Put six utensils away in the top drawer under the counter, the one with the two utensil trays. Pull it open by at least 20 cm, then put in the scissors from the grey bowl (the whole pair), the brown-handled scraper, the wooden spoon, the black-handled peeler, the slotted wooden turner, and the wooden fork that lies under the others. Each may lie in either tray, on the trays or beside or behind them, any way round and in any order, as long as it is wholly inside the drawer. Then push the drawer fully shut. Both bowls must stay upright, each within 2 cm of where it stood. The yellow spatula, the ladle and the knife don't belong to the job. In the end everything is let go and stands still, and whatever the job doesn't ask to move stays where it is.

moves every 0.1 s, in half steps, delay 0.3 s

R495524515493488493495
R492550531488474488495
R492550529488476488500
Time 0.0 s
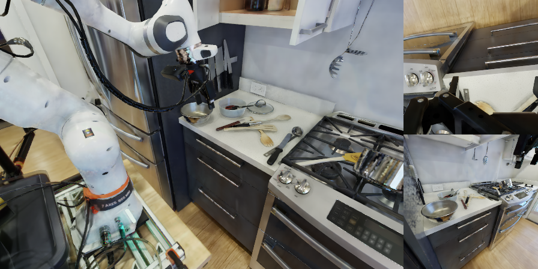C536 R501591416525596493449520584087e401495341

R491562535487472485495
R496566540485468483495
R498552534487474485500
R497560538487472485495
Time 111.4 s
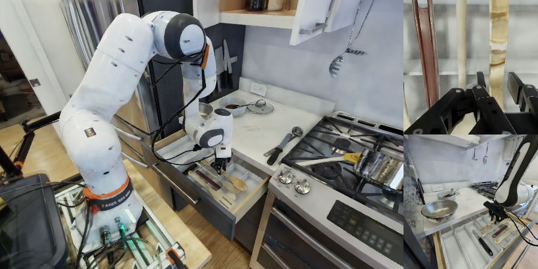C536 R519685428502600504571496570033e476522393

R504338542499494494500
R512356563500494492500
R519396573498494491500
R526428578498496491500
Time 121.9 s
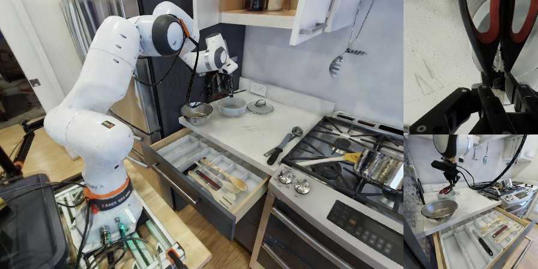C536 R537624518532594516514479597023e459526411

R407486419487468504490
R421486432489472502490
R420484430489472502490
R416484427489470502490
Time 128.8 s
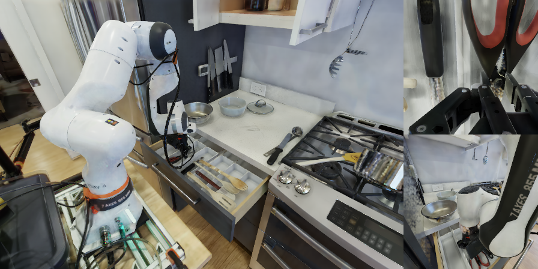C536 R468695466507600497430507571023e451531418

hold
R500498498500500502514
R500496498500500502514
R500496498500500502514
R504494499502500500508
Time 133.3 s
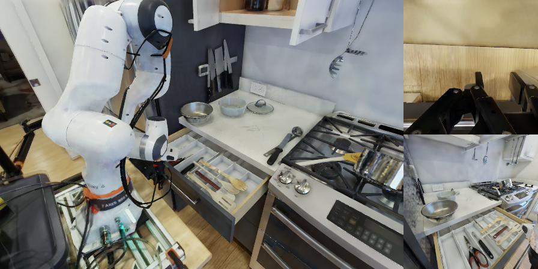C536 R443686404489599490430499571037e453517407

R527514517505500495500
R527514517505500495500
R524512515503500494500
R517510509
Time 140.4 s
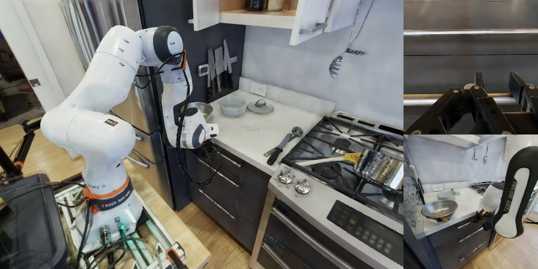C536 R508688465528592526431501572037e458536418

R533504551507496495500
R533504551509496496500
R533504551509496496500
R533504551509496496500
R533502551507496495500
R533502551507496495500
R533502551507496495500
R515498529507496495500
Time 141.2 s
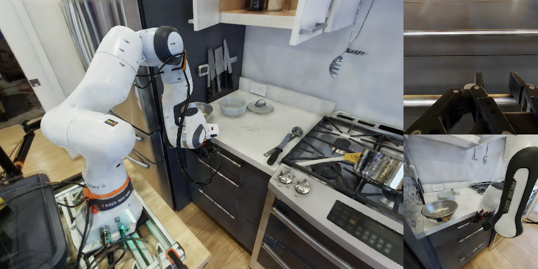C536 R508688465528592526431501572037e458536418

R495494507507496495500
R493492505507496495500
R475484483505496497505
R456478465502496498505
R442474452500498502505
R430448442490498508520
R426422437482498517520
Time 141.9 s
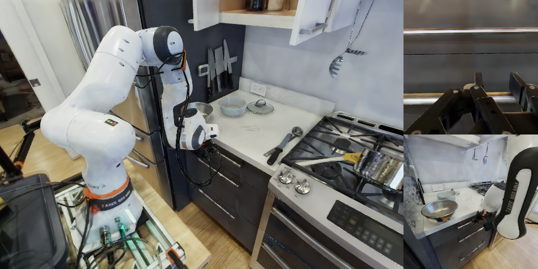C536 R508687463529591528431500572039e457535418

R428394439475498524540e481354384
R430374442472496529540
R445396459479496523532
R465428471487494514523
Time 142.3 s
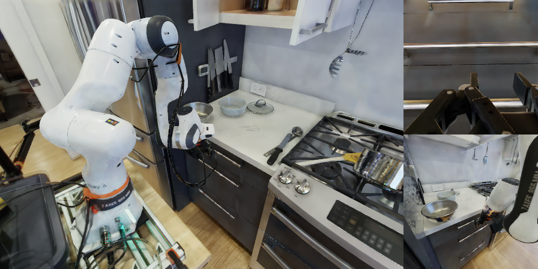C536 R501681456526594524431500572051e455527413

R475468479493494507514
R476500487495494505505
R481514494495494503500
R486514499495494503500
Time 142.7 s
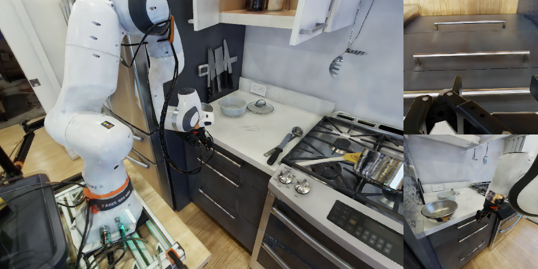C536 R496666451517597516432500573084e453510398

R491512502
R497508504
R503506505
R505506505
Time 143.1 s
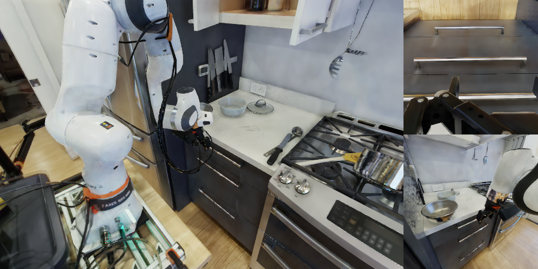C536 R493666449515598515430500571087e453508396

R505504507
R505504507
R503502507
R501502504
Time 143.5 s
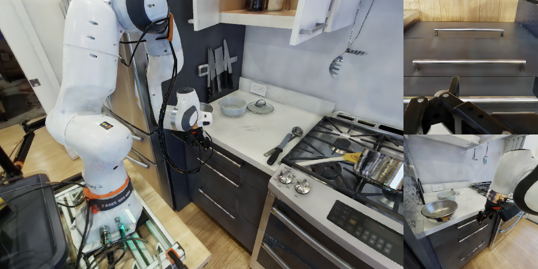C536 R493666449514598514429500571087e453508396

hold
hold
hold
hold
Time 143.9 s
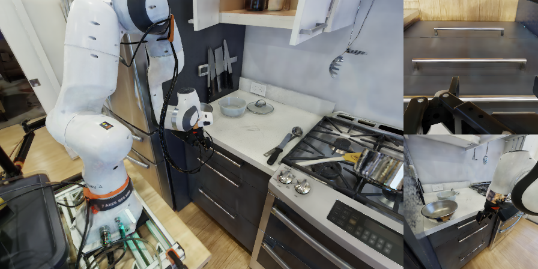C536 R493667450514598514429500571087e454509396

hold
hold
hold
hold
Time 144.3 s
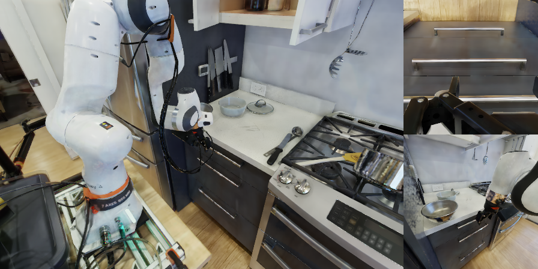C536 R493667450514598514430500571087e454509396

hold
hold
hold
hold
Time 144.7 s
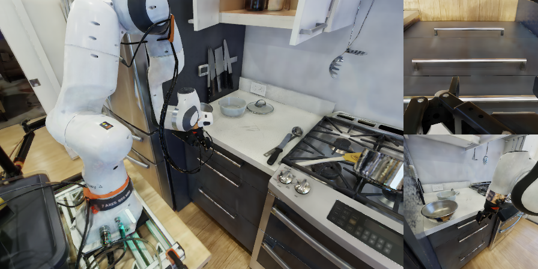C536 R493667450514598514430500571087e454509396

hold
hold
hold
hold
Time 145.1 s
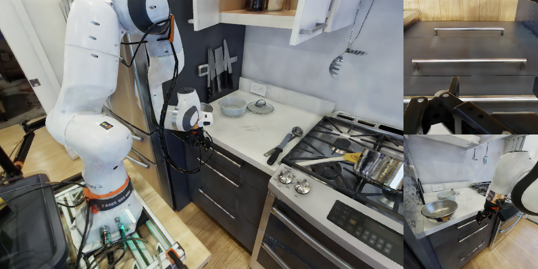C536 R493667450514598514430500571087e454509396

done
